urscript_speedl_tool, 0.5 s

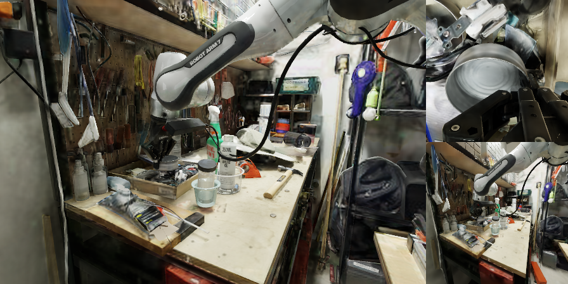R -182 209 678, -21 97 15, -54 1 -84, 4. Camera 291, 0 19 98, 100 0 0

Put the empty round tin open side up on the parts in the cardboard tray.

speedl(in_tool([0.001, 0.001, -0.001, 0.00, 0.00, 0.00]), a=5)
rq_move(255)
